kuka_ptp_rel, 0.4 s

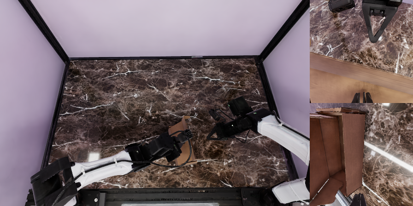R joints 26 96 58 -43 -41 14, 247 -181 89, -14 65 -75, 13 -74 -66, 2. L joints -64 103 61 7 0 0, 217 -50 130, 35 -73 -58, -90 -44 0, 3. Camera 40 58 908, 42 0 -91, -1 -100 -1

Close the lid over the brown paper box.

R: GRIP(1.3)
L: PTP_REL {A1 -0.14, A2 2.22, A3 1.16, A4 1.02, A5 -0.10, A6 -0.07}
L: GRIP(2.7)
